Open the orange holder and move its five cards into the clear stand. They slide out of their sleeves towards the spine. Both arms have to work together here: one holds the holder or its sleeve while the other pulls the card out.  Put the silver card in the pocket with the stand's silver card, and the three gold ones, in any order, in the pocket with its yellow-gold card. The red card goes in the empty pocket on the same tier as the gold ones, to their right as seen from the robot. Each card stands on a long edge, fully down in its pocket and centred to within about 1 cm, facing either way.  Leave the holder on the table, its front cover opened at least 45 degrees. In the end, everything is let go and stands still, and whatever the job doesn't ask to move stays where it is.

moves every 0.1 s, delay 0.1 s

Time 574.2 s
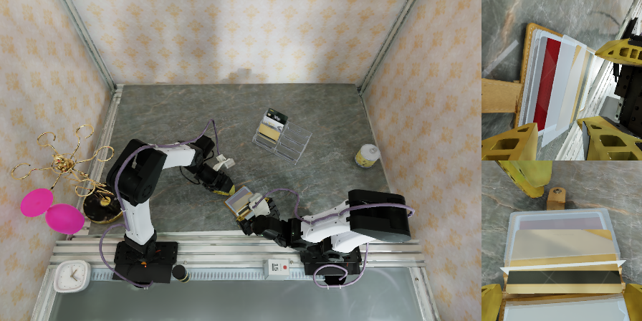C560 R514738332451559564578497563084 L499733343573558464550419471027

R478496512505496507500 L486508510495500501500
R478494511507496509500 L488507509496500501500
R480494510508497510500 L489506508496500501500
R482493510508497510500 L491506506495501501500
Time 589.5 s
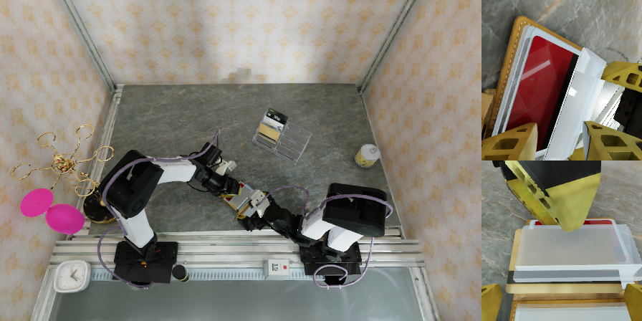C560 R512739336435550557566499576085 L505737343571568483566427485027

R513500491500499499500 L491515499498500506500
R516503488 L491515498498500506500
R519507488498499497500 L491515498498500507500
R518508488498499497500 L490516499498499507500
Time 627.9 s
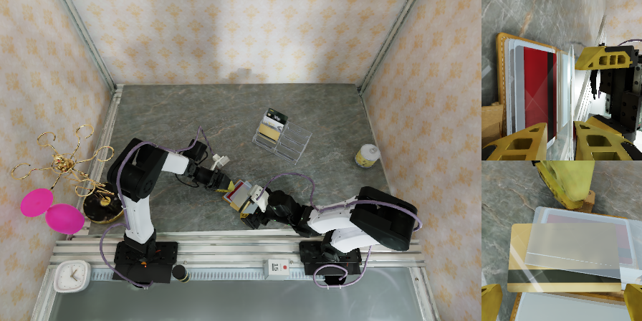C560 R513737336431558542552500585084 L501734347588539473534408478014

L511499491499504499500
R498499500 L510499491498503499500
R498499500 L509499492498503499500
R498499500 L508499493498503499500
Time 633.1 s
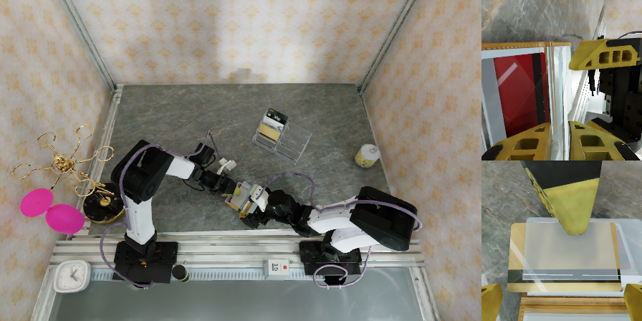C560 R512736336429557542551501586084 L506734342587538469533408478006

R503502500 L498497501
R503503500 L499498501
R503503500 L499499500
R503503500
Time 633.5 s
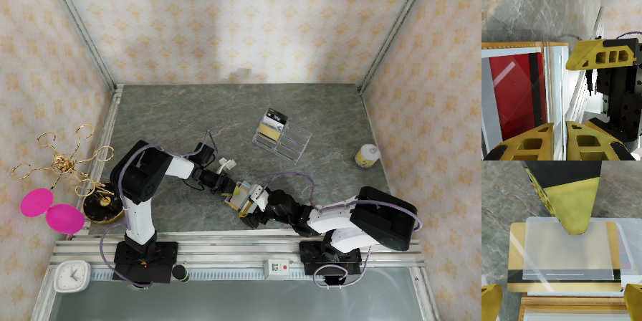C560 R512736336429557542552501586084 L506733343587538469532408479004

R504503500
R503503500
R503503500
R503503500
R503503500
R503503500
R503503499
R503503499
R503503499
R503503500
R503503499
R503504499
R503504499
R503504499
R504504500 L498500500
R505504500 L497499500
R506505501 L496499500
R508505502 L495499499
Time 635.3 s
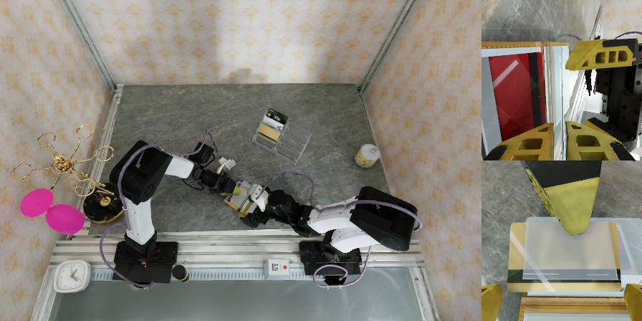C560 R511735337429556543552500586084 L506733343587537469532408479003

R509506502 L495500498
R511508502 L494501497
R512510502498500497500 L493502496
R514512502497500497500 L493503495
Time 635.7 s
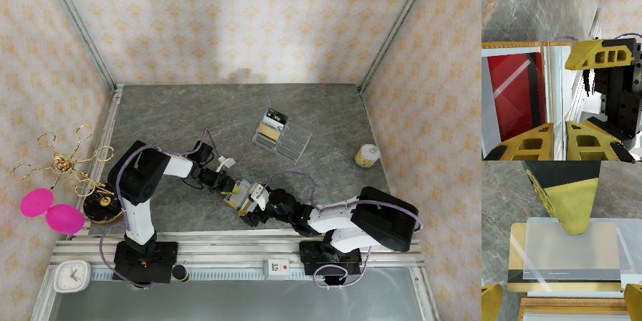C560 R511734338427554543551500586084 L505731344588537470531408478003

R514513501497501496500 L493504494
R514514500496501496500 L494506493
R515515499496502495500 L494507492
R515516499496502495500 L494507492
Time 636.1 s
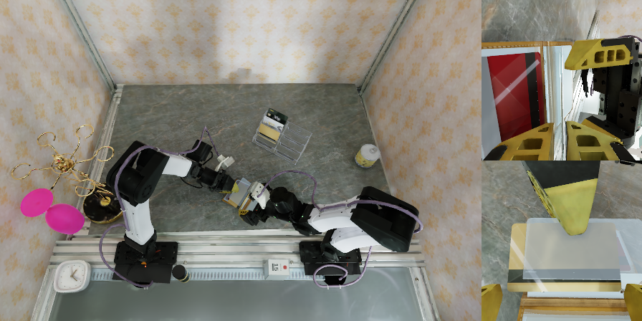C560 R511733338426553542550500587084 L505730344588537470531407479003

R515516499496502495500 L494507492
R515516499496502495500 L495508492
R515516499496502495500 L495508492
R515516499496502495500 L495508492
R515516499496502495500 L495508492
R515516499496502494500 L495508492
R515516499496503494500 L495508492
R515516499496503494500 L495508492
R515517499496503494500 L495508492
R500500500500500500500 L500500500500500500497
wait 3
L500500500500500500509
hold
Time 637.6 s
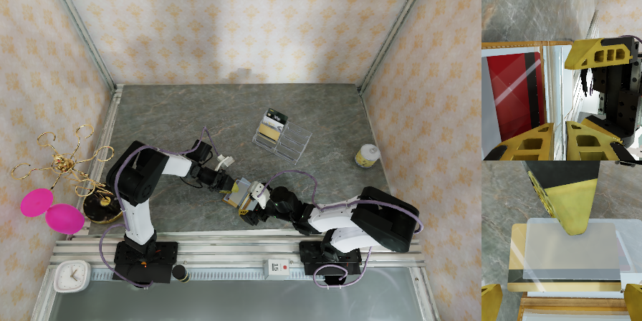C560 R511733338426552542549500587084 L505730344588536470531407479003

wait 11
R501503501 L500502499
R502504501 L499504499
R502506502 L498505498
R503507502 L497506497
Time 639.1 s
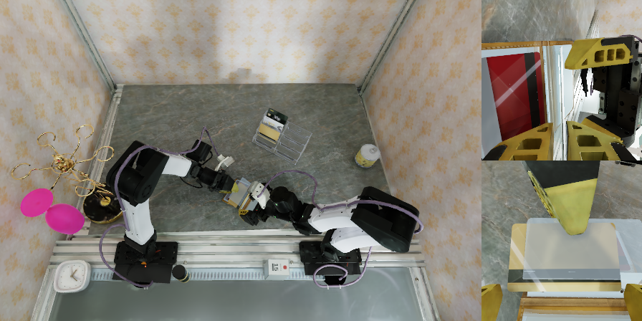C560 R511733338426552542549500587084 L505730344588536470531407478004

R504507503 L497507496
R505508502 L497507494
R506508503 L496508493
R507509503 L496508492
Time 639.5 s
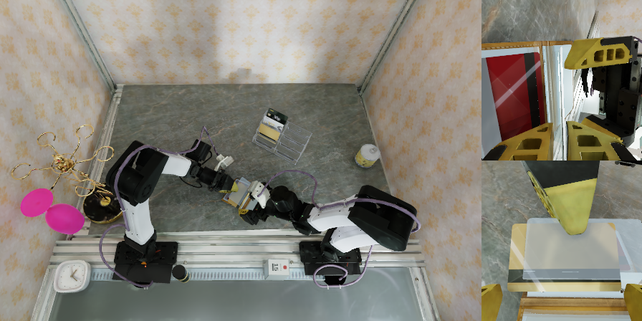C560 R510733339425552541548501588084 L505730345588536471531407478004

R508509504 L495508491
R508508505 L494508489
R508508505 L495507489
R509508505500503498500 L495507490499501501509
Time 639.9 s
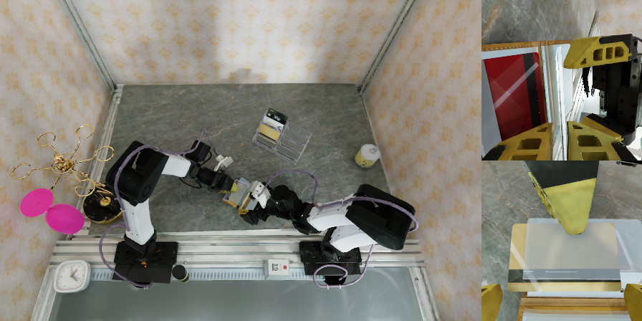C560 R510733339424551539547501588084 L504731344589536471531407478005

R509507506500503498500 L496506491
R509508506500504498500 L496506491
R509508506500504498500 L496506491
R508507505501504498500 L496506491
